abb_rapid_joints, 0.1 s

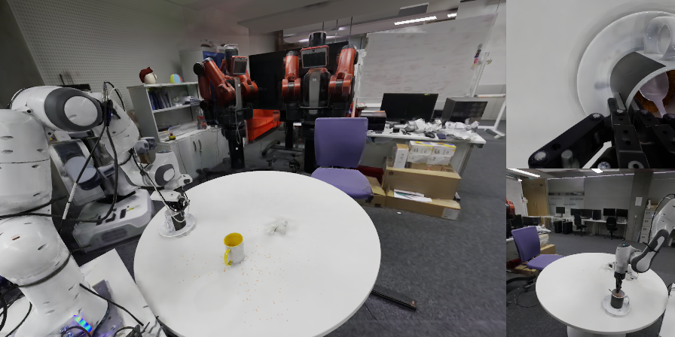R joints 5 17 17 -138 -11 154 0, 456 197 92, 0 0 -100, -51 86 0, 6. Camera 127 -690 696, 64 65 -41, 68 -73 -8
MoveAbsJ [4.5,16.9,17.4,-137.7,-11.3,154.0,0.3], vmax, fine, tool0;
g_MoveTo 5.8;

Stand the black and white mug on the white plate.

MoveAbsJ [4.6,17.0,17.3,-137.9,-11.2,154.8,0.7], vmax, fine, tool0;
g_MoveTo 32.4;
